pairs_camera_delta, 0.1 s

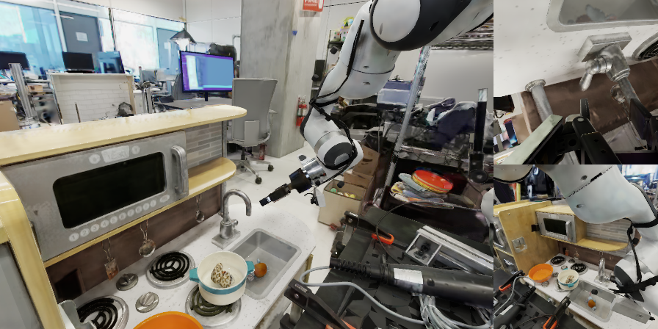R 59 126 814, -84 51 15, -20 -4 -98, 44. Camera 604, 4 -93 -37

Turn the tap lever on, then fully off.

position x=-36 y=+17 z=+23 rotation rx=-10.7 ry=+3.3 rz=+0.9 grip=-1
